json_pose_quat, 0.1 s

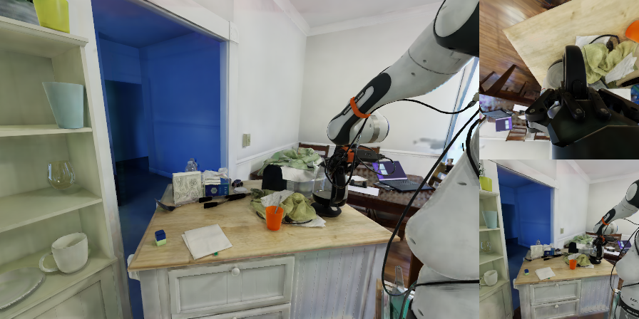R 282 -483 218, 17 -32 -93, 89 45 1, 40. Camera 155 465 479, 55 -81 -22, -82 -57 2
{"arm": {"position": [0.282, -0.483, 0.218], "rotation": [0.157, 0.514, 0.838, -0.092], "gripper": 0.040}}

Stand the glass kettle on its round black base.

{"arm": {"position": [0.294, -0.506, 0.233], "rotation": [0.179, 0.507, 0.837, -0.106], "gripper": 0.000}}
